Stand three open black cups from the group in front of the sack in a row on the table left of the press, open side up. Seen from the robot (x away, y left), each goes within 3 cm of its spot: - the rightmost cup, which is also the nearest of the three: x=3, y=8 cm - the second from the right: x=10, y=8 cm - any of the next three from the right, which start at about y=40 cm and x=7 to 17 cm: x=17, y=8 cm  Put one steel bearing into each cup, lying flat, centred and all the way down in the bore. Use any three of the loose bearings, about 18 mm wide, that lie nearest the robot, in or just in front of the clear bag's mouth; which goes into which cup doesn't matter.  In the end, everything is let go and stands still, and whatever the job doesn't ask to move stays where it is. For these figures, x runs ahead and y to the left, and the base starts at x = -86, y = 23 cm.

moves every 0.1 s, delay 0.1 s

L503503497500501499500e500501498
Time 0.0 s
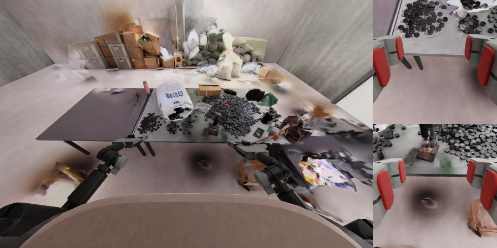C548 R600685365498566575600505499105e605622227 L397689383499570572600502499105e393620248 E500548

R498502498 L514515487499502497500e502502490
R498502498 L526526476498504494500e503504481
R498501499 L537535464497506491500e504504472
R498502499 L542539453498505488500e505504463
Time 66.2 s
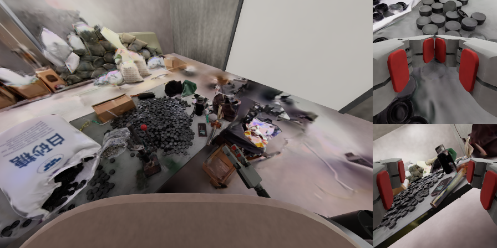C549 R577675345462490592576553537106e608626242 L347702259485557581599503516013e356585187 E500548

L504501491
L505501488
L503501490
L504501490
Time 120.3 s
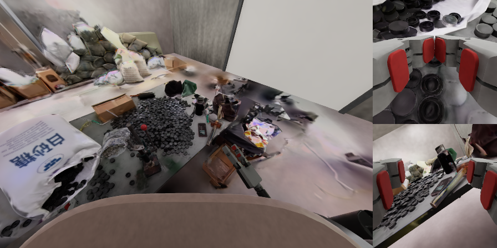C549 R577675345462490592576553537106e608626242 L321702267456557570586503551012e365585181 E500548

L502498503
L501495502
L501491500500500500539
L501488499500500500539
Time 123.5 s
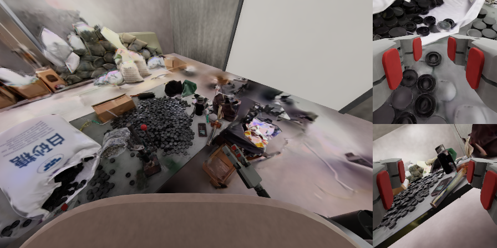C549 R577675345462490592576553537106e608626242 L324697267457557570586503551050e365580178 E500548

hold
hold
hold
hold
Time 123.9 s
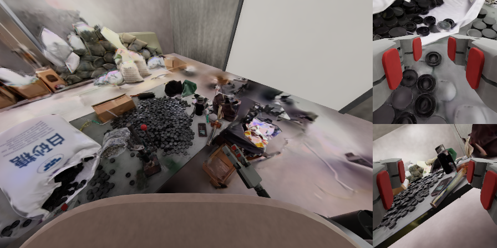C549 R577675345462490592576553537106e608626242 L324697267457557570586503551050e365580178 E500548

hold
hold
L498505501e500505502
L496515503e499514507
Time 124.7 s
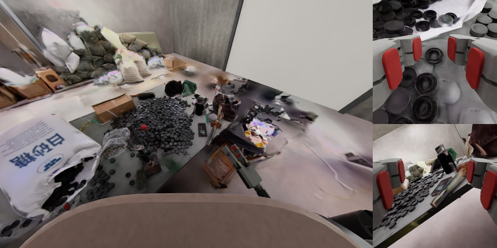C549 R577675345462490592576553537106e608626242 L322702268457557570586503551049e365585180 E500548

hold
hold
hold
hold
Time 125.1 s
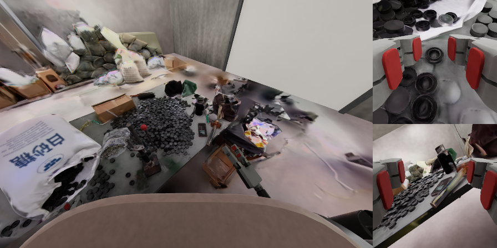C549 R577675345462490592576553537106e608626242 L322702268456557570586503551050e365585180 E500548

hold
hold
hold
hold
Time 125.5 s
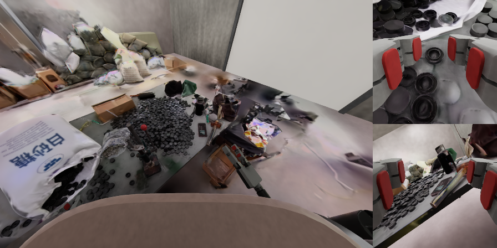C549 R577675345462490592576553537106e608626242 L322702268456557570586503551050e365585180 E500548

hold
L500502501
L499504501
L499504501500500500481
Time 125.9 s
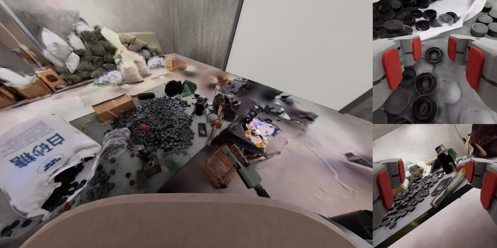C549 R577675345462490592576553537106e608626242 L322702268456557570586503551049e365585180 E500548

L499504501500500500484
L500502501500500500507
hold
L500501500
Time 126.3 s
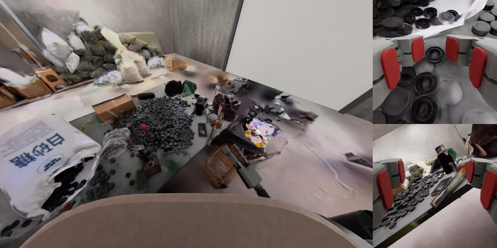C549 R577675345462490592576553537106e608626242 L322704268456557570586503552030e365586181 E500548

L500501500500500501505
hold
hold
hold
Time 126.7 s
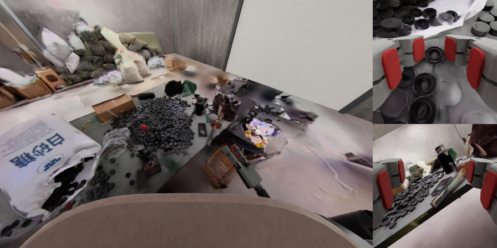C549 R577675345462490592576553537106e608626242 L322704269456557570586503551032e365586181 E500548

L500501500
L499496500
L500492500
L500489500
L500487499
L500487499
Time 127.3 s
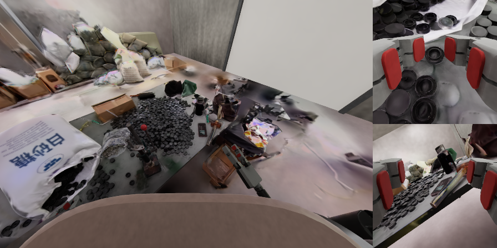C549 R577675345462490592576553537106e608626242 L322700268456557570585503552032e365584180 E500548

L500486499
L500486500
L500492500
L499492500
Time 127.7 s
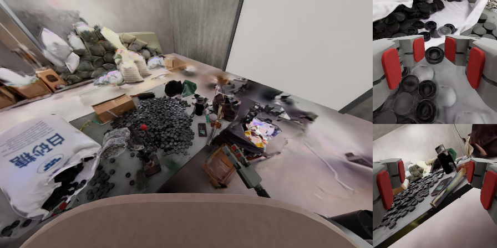C549 R577675345462490592576553537106e608626242 L322694268456557570585503552032e364578178 E500548

L499488500
L500486499
L500487499
L500492499
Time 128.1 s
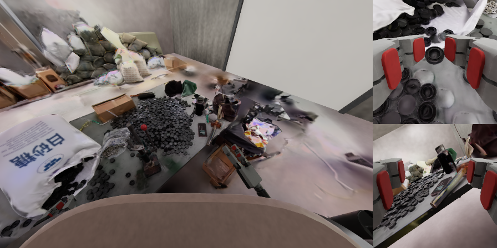C549 R577675345462490592576553537106e608626242 L322689268456557570585503552032e364574177 E500548

L500498500
hold
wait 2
L501501503e499501501
L507503512502499500500e498511504
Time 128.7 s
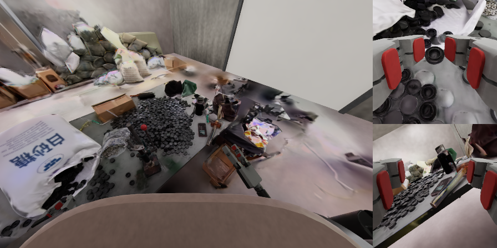C549 R577675345462490592576553537106e608626242 L322688268456557569585503552032e364573176 E500548

L515506524505498499500e499523507
L522509534506496499500e500534511
L530511543505496499500e501543518
L538511550505497498500e501547524
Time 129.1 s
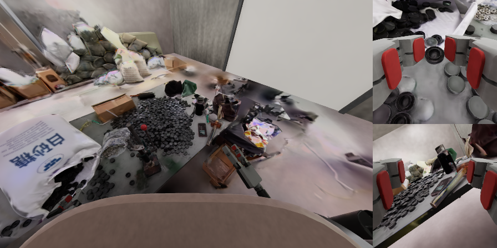C549 R577675345462490592576553537106e608626242 L329691279453553571584500555032e364584181 E500548

L545511553504498498500e502549531
L552510554e503549538
L557507553499502498500e504545543
L559503551497505498500e504537545
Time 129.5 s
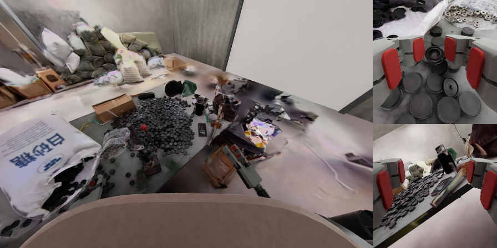C549 R577675345462490592576553537106e608626242 L349695300453552571583498556032e365603194 E500548

L557499546496506499500e504532545
L553496539496508500500e505525543
L545494531497508501500e504518537
L533495521497506502500e504512529
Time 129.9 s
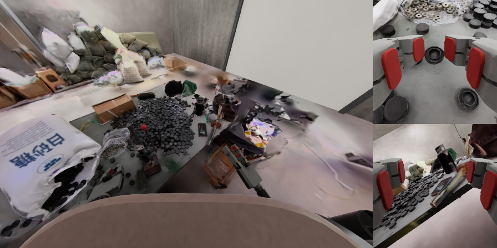C549 R577675345462490592576553537106e608626242 L372695317460556572588501548032e366615211 E500548

L519497513498504501500e502507516
L508498506e500502506
L502499501
hold
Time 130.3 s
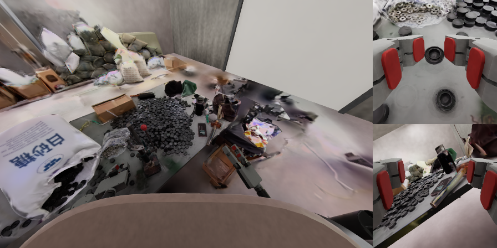C549 R577675345462490592576553537106e608626242 L378694321462557573590504544032e367618218 E500548

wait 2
L500507501
L499512502
L499509501
L499508501
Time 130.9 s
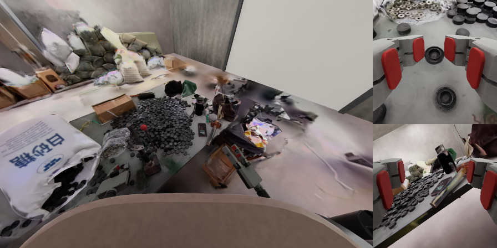C549 R577675345462490592576553537106e608626242 L379697321462558573590504543032e368619219 E500548

L499511501
L499510502
L499507501
L500506500
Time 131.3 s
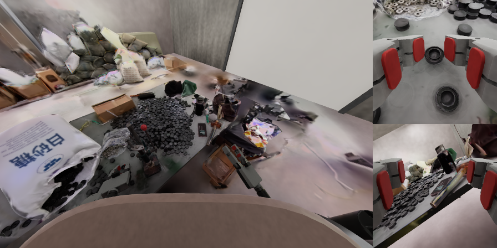C549 R577675345462490592576553537106e608626242 L378700322462557573590504544032e369619220 E500548

L500505500
L500504500e498501505
L500503500500500500521e498500505
L500501501500500500521
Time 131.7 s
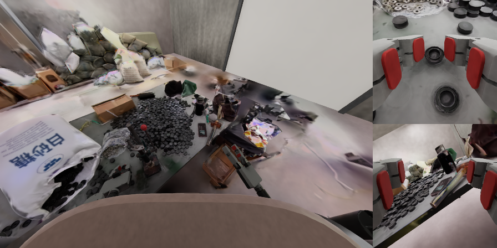C549 R577675345462490592576553537106e608626242 L378702322462557573590503544039e369620220 E500548

L500500501501500500506
hold
hold
hold
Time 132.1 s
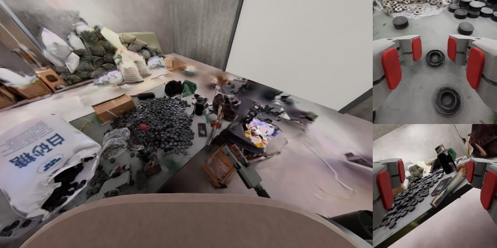C549 R577675345462490592576553537106e608626242 L378702322462557573590503544050e369620221 E500548

hold
hold
hold
hold
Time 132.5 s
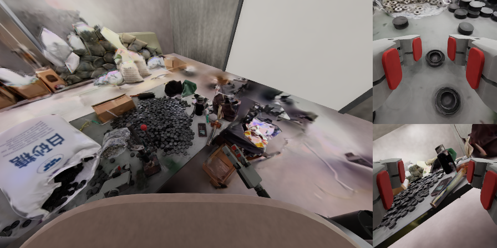C549 R577675345462490592576553537106e608626242 L378702322462557573590503544048e369620221 E500548

hold
hold
hold
hold
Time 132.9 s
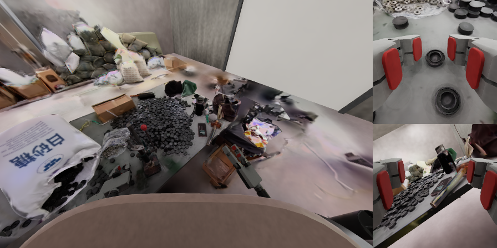C549 R577675345462490592576553537106e608626242 L378702322462557573590503544050e369620221 E500548

hold
hold
hold
hold
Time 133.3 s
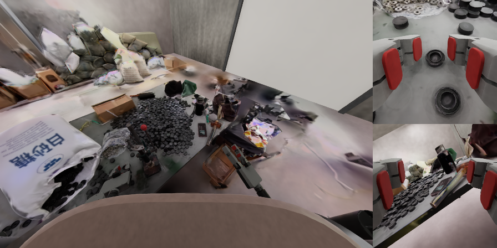C549 R577675345462490592576553537106e608626242 L378702322462557573590503544049e369620221 E500548

hold
hold
hold
hold
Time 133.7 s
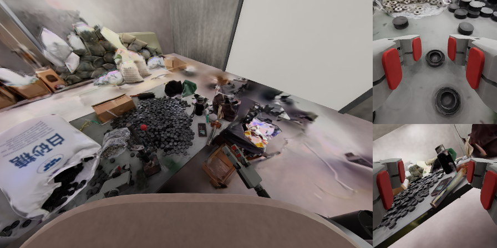C549 R577675345462490592576553537106e608626242 L378702322462557573590503544049e369620221 E500548

hold
hold
hold
hold
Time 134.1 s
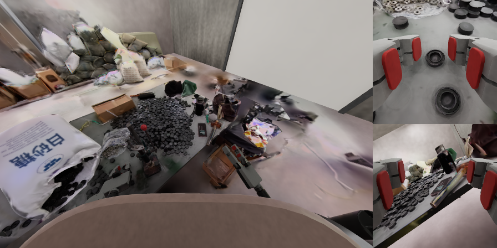C549 R577675345462490592576553537106e608626242 L378702322462557573590503544050e369620221 E500548

hold
hold
hold
hold
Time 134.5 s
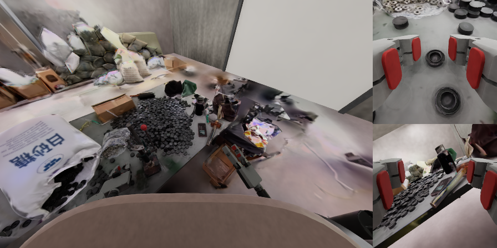C549 R577675345462490592576553537106e608626242 L378702322462557573590503544051e369620221 E500548

hold
hold
hold
hold
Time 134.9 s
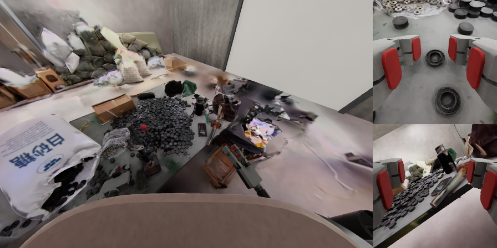C549 R577675345462490592576553537106e608626242 L378702322462557573590503544051e369620221 E500548

hold
L500500500500500500505
hold
hold
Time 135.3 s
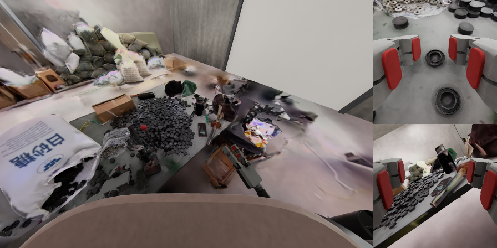C549 R577675345462490592576553537106e608626242 L378702322462557573590503544051e369620221 E500548

hold
hold
hold
hold
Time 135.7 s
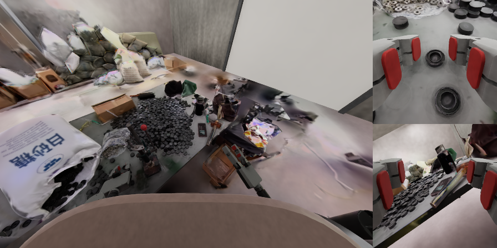C549 R577675345462490592576553537106e608626242 L378702322462557573590503544052e369620221 E500548

hold
hold
hold
hold
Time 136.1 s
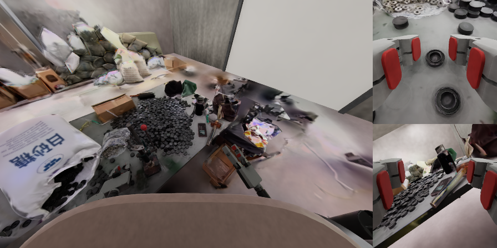C549 R577675345462490592576553537106e608626242 L378702322462557573590503544052e369620221 E500548

L500495500
L500489500
L500487500500500500486
L500487500500500500483
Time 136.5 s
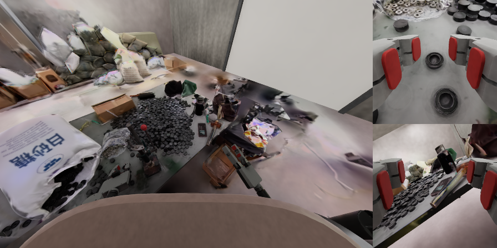C549 R577675345462490592576553537106e608626242 L378699322462557573590503544045e368619221 E500548

L500488500
L500491500500500500506
L500494500
L500497500
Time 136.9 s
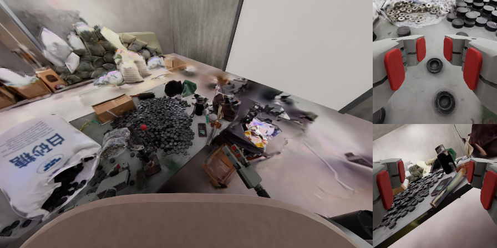C549 R577675345462490592576553537106e608626242 L378695322462557573590503544033e367618220 E500548

hold
hold
hold
hold
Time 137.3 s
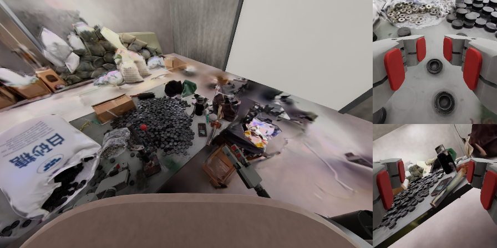C549 R577675345462490592576553537106e608626242 L378694322462557573590503544033e367618220 E500548

L500500500500500500505
hold
hold
hold
